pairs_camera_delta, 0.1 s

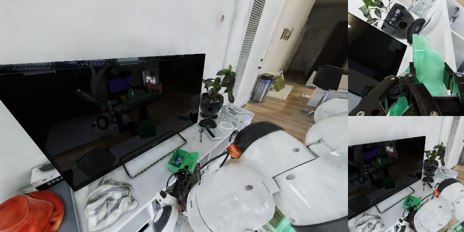R 80 307 666, 45 -47 76, 46 85 26, 40. Camera 684, 2 -84 -54

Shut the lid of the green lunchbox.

position x=-1 y=-13 z=-6 rotation rx=-7.0 ry=+8.2 rz=-11.4 grip=-39
